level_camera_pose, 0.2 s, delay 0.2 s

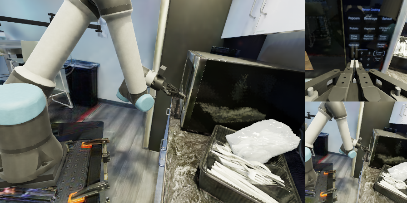R 170 234 621, 92 34 -17, -18 -1 -98, 1. Camera 382, 5 41 91, 99 -12 0
R543559405592534483482499402001

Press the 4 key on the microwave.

R543559406592534483482499402000
